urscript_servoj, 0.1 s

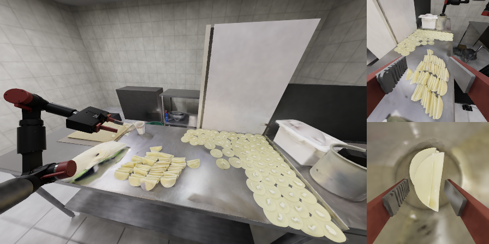R joints 1 24 -4 -25 95 81 -16, 442 -840 67, 12 -6 -99, -43 -90 0, 52. L joints -148 -69 81 -82 -87 117 42, 531 331 307, 11 -89 -43, -99 -13 1, 60. Torso joints 650. Base. Camera 100 2 583, 87 0 -50, 0 -100 0
servoj([0.0115, 0.4169, -0.0617, -0.4387, 1.6521, 1.4188, -0.2713]) # right
rq_move(64) # right
servoj([-2.5764, -1.2101, 1.4163, -1.4386, -1.5166, 2.0356, 0.7298]) # left
rq_move(35) # left
set_torso([0.650])
set_base([0.000, 0.000, 0.0000])

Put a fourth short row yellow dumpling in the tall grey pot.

servoj([0.0303, 0.4170, -0.0635, -0.4387, 1.6474, 1.4306, -0.2714]) # right
rq_move(63) # right
rq_move(36) # left
set_base([0.000, 0.000, 0.0005])
